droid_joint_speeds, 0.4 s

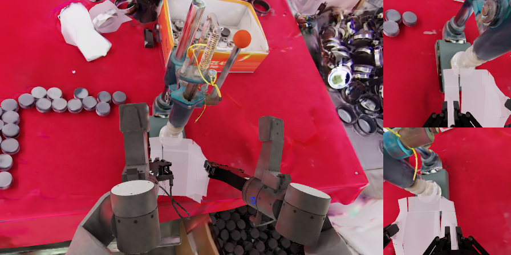R joints 13 6 -42 -98 60 47 -41, 424 90 78, 51 48 -71, 30 -88 -37, 9. L joints 18 26 12 -126 -71 35 52, 389 215 80, 69 -8 -72, 25 -91 33, 9. Camera 83 243 718, 55 -12 -83, 19 -95 26

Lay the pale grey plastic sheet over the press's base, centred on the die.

[0.18, 0.01, -0.11, 0.20, 0.11, -0.12, 0.01, 1.00, -0.10, 0.02, -0.03, 0.13, -0.03, 0.02, -0.07, 1.00]
